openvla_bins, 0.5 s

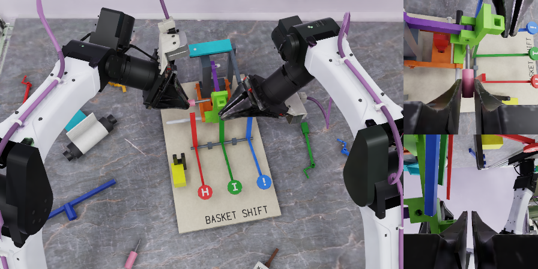R 53 -39 796, -65 54 53, 27 82 -50, 5. L -36 -72 814, 88 18 45, 16 76 -63, 14. Camera 868, -1 -42 -91

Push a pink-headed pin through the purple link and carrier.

127 127 128 128 128 128 15 128 128 128 128 128 128 0
